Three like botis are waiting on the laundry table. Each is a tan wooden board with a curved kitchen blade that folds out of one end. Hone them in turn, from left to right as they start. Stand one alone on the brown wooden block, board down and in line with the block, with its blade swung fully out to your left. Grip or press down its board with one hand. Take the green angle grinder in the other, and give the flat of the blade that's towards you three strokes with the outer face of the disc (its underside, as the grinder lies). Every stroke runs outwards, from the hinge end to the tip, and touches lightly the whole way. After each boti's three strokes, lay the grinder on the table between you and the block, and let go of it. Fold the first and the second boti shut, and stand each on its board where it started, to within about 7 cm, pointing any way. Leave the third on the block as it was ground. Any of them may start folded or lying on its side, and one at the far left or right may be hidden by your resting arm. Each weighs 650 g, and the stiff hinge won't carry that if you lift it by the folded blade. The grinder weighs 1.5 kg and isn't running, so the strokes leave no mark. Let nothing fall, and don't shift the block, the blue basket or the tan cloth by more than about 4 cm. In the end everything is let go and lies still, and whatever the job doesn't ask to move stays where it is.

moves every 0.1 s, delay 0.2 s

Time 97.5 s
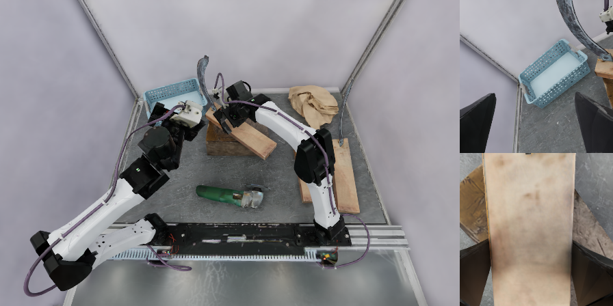C560 R494678391451577541563498578081 L453621360503500600582557497086

R507492486498465505490
R507494484498465505490
R506498482497465506490
R504503480496467505490
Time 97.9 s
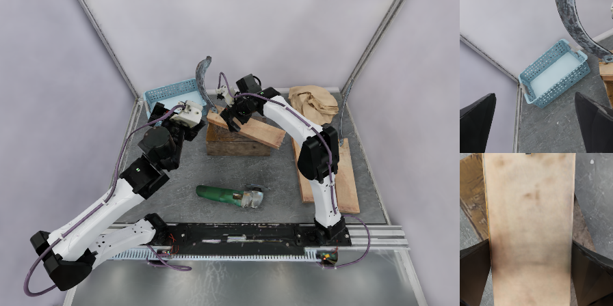C560 R498675391443576531545497589081 L453621360503500600582557497086

R501506478495471505490
R499507476494474505490
R498506475494477506490
R498504476493479506490
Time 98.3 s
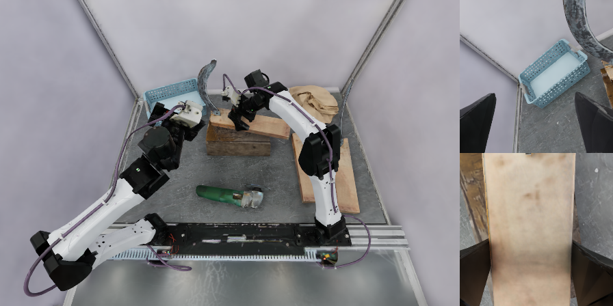C560 R502677391439576520525495597081 L453621360503500600582557497086

R498503478493480507490
R499503478493481507490
R498503478492484507490
R496501477491487506490
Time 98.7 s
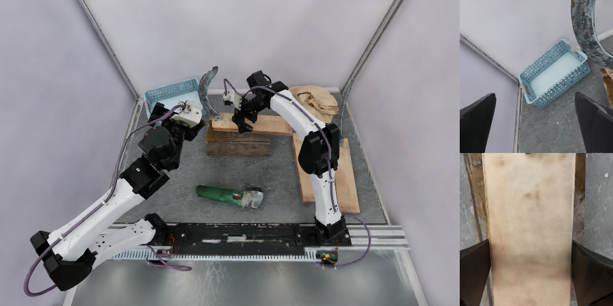C560 R504679390437576512511494599081 L453621360503500600582557497086

R493499477491490507490
R491498478491491507490
R491498477491492507490
R491498477491492507490
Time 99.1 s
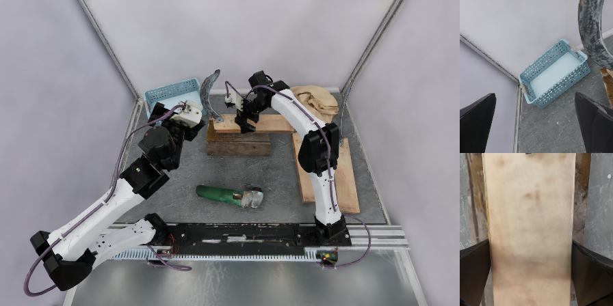C560 R505680390437577510508494599081 L453621360503500600582557497086

R492498479491493507490
R492498481492494506490
R493498485493496505490
R494498490495497505490
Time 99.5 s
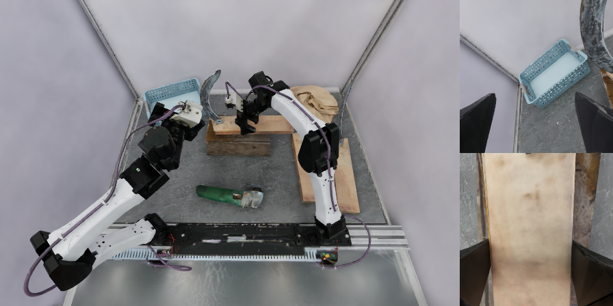C560 R504679387435576505504497600081 L453621360503500600582557497086

R495498493497498504490
R496499496498499503490
R498500498
hold
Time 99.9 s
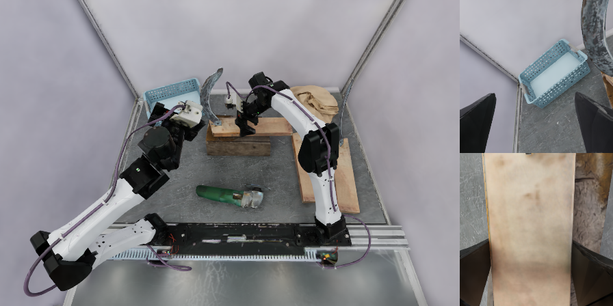C560 R502679385431573500501501600081 L453621360503500600582557497086

hold
hold
R501502501
R501502501
R501502501
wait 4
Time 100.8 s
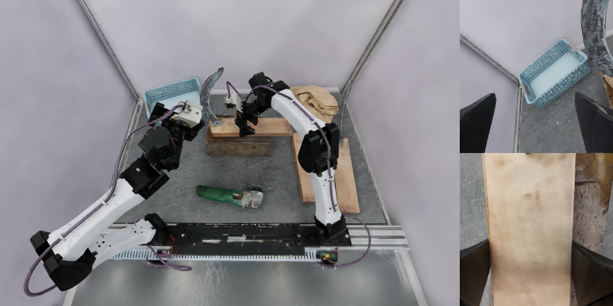C560 R502679385431572500501502600081 L453621360503500600582557497086

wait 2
R500508500
R501514500
R501516500
R500512501
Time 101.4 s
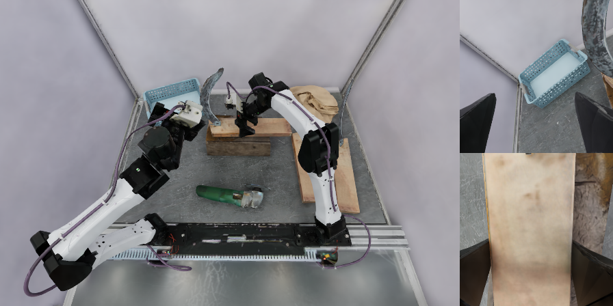C560 R502681385431573499501502600081 L453621360503500600582557497086

R500507502
R501506501
R501508501
R501511501
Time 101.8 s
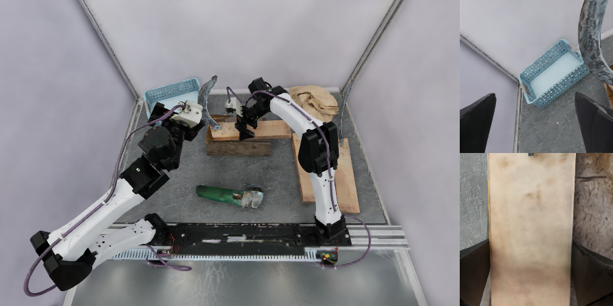C560 R502685385431572499501502600081 L453621360503500600582557497086

R501513501
R501515501
R501515501
R501515501
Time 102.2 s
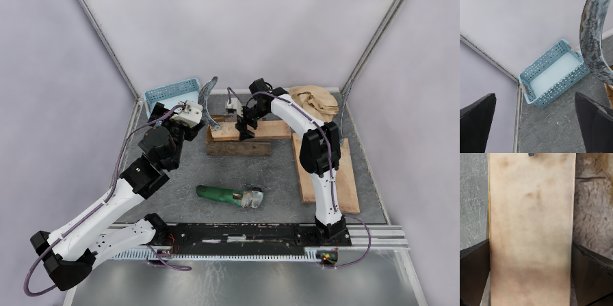C560 R502685385430571500501501600081 L453621360503500600582557497086

R501514501
R501514501499501497490
R501514501499501497490
R501514501499501497490
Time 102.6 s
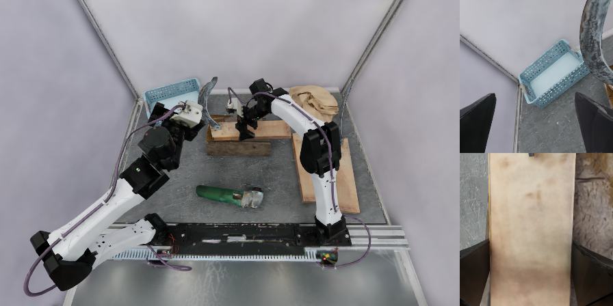C560 R502685385429571500501501600081 L453621360503500600582557497086

R501514501499501497490
R502514501499501497490
R502514501499501497490
R503513501499501497490
R503514501499500497490
R503514501499501497490
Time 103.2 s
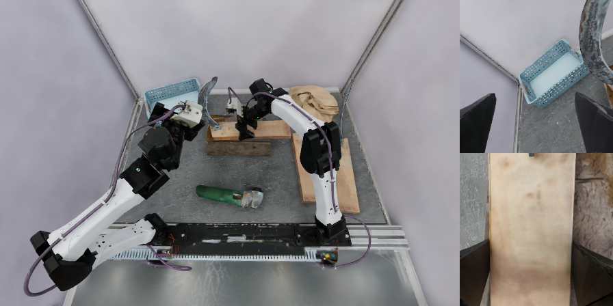C560 R502685385429571501501500600081 L453621360503500600582557497086

R503513500499500497490
R502513500499500497490 L512496509500499501500
R503514500499500497490 L524492517500498503500
R503513500499501497490 L531488523500497503500
R503513500499501497490 L537490525499498505500
R503513500499501497490 L535491523499498505500
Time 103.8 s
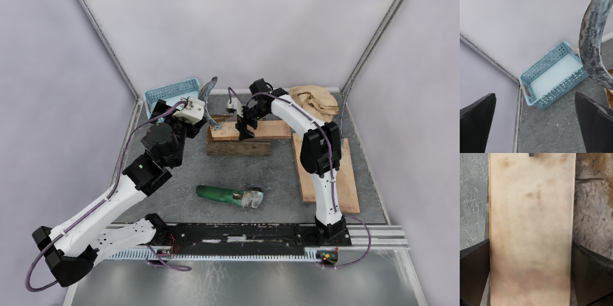C560 R502685385429571501501500600081 L458619364502501600582558498086

R503513500498501496490 L533486520501498504500
R503513501498501496490 L534483519502498503500
R503513501498501496490 L536487520502499504500
R504513501498501496490 L538491520501500505500
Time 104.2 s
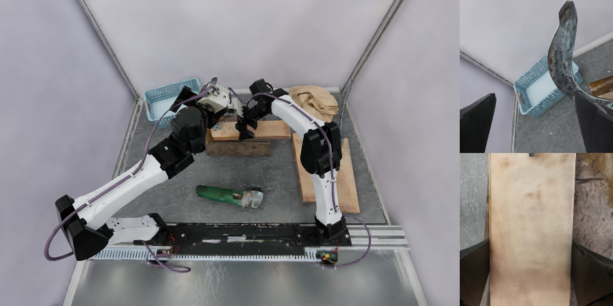C560 R502685385429570501501500600081 L471618372501503600579561497086

R503512501498501496490 L527493514501500504500
R503512501499501497490 L513493522501500503500
R503512501499501497490 L500492530
R503512501498501497490 L496492526
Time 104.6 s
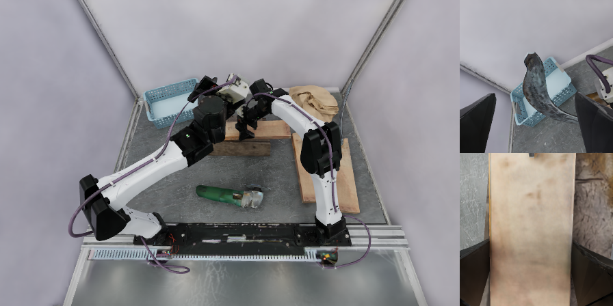C560 R502685385429570501501500600081 L482617377502503600577564497086

R504512501498501497490 L492493532
R503512501498501497490 L493494533
R503512500498500497490 L489487526500503502500
R503512500499500497490 L483485516499502503500
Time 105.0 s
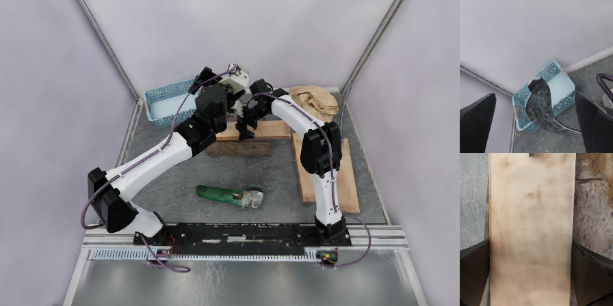C560 R502685385429570501501500600081 L480614386499501600578562500086

R503512500498500497490 L473492504498503498500
R503512500498501497490 L465497499499503492500
R503512500498501497490 L463499496499503489500
R503512500498500496490 L458503493500503485500
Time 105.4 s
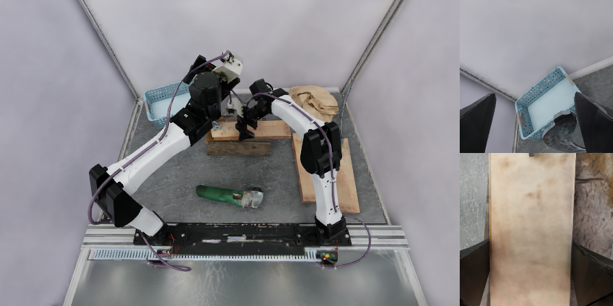C560 R502685385429570501501500600081 L473612393500502600580560499087

R503512500498500496490 L454506492500501482500
R503512500498501496490 L460505492501501484500
R504512500498501496490 L459508492501500483500
R504512500498501496490 L461510493501501481500
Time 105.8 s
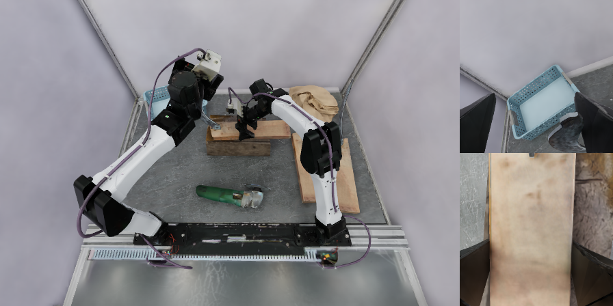C560 R502685385429570501501500600081 L461614393501503600588548498087

R504512500498501496490 L465509493501501483500
R504512500498501496490 L463512493502501482500
R504512500498501496490 L464514494503501481500
R504512500498501496490 L469512494503501483500
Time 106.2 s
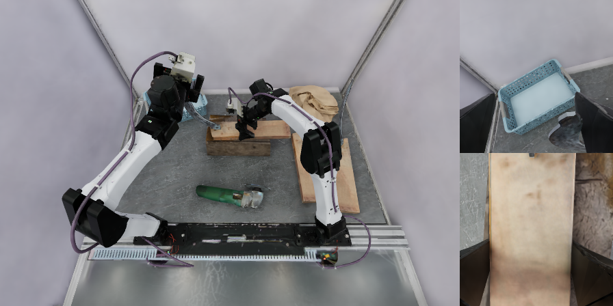C560 R502685385429570501501500600081 L451618393501504600594534498087

R504512500498501496490 L467515494503501482500
R504512500498501496490 L469516494503502481500
R504512500498501496490 L473514494503501483500
R504512500498501496490 L471518494503501482500
